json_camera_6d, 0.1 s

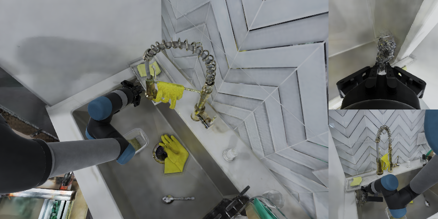R -130 -95 867, 34 -33 88, -48 -87 -14, 15. Camera 727, 0 -45 -89
{"arm": {"position": [-0.130, -0.095, 0.867], "rotation": [-0.808, 0.374, 0.455, -0.480, -0.866, -0.140], "gripper": 0.015}}

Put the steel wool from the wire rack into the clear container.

{"arm": {"position": [-0.131, -0.078, 0.851], "rotation": [-0.840, 0.371, 0.396, -0.468, -0.864, -0.184], "gripper": 0.000}}
